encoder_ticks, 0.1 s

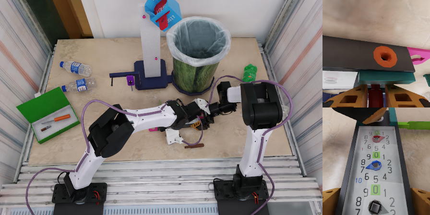R joints 3 119 60 -34 -59 -95, 308 -144 23, -8 85 -52, 100 9 0, 68. L joints -59 127 94 -55 -31 98, 291 -17 43, 47 25 -85, -39 92 5, 14. Camera -168 -5 967, 49 0 -87, -2 -100 -1
2087,3400,2732,1657,1378,970,68,1371,3496,3116,1423,1691,3159,14

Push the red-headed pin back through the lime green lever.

2086,3402,2726,1664,1381,971,27,1371,3498,3099,1449,1692,3159,8
